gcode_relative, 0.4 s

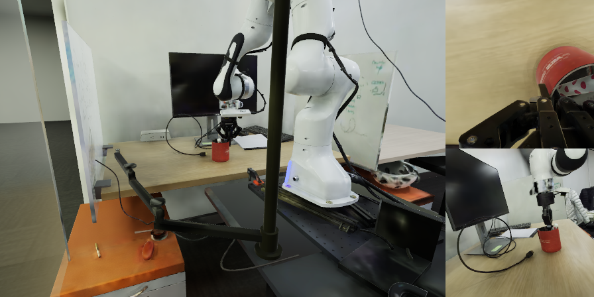R 482 71 79, 0 0 -100, 15 99 0, 6. Camera -583 533 385, 89 -36 -27, -37 -93 1

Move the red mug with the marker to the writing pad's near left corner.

G91 G1 X-2.3 Y-9.0 Z32.9 A0.0 B0.0 C0.0 S0.0
